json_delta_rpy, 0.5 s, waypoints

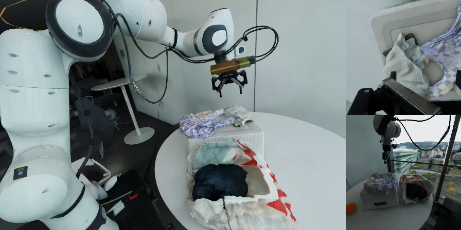R 710 68 331, 17 2 -99, -67 74 -10, 85. Camera 190 -397 564, 37 84 -39, 86 -47 -20

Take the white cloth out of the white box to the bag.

{"arm": {"position": {"x": 55.5, "y": 23.1, "z": -4.7}, "rotation": {"roll": -0.7, "pitch": -1.2, "yaw": 4.3}}}
